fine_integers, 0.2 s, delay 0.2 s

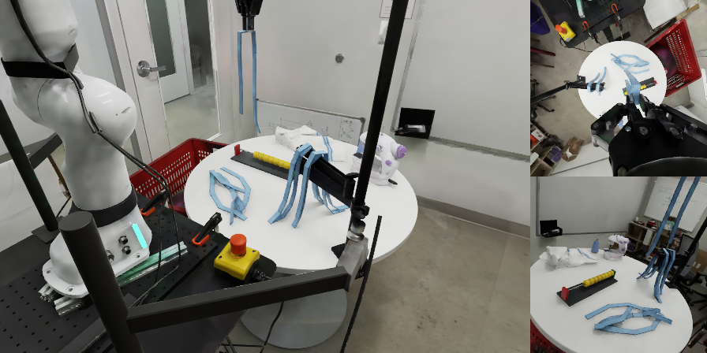R 521 -11 577, -3 0 -100, 43 90 -1, 19. Camera -259 -560 687, 71 45 -54, 53 -85 0
52119,-1129,57668,-6897,-30365,54,1893

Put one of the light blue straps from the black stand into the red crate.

55730,12921,53293,-7223,-30573,-44,0
